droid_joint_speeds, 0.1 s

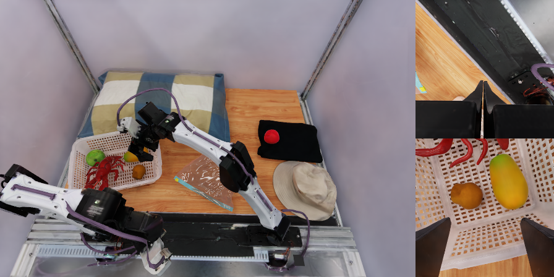R joints 55 136 130 -44 -26 -25, 283 209 150, -3 72 -69, 100 1 -3, 86. L joints -102 61 64 -71 0 32, -25 106 201, -10 -38 -92, -72 66 -20, 0. Camera -149 -38 919, 54 -1 -84, 2 -100 2

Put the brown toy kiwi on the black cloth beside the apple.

[0.08, 0.25, 0.25, -0.05, -0.05, -0.10, 0.08, 0.00, 0.00, 0.00, 0.00, 0.00, 0.00, 1.00]
